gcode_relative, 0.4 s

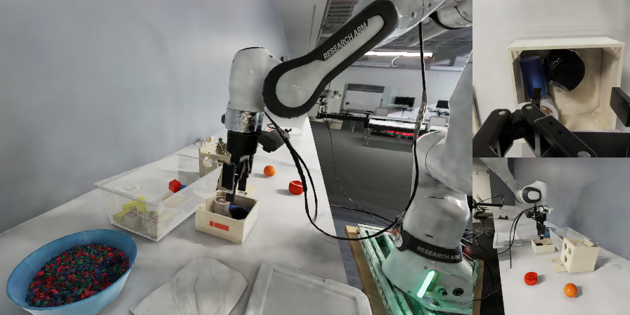R 476 82 98, 1 1 -100, 12 99 1, 73. Camera 347 609 362, 24 -93 -29, -96 -27 8

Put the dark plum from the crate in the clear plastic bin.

G91 G1 X0.3 Y0.6 Z0.0 A-0.4 B0.2 C-0.2 S71.9
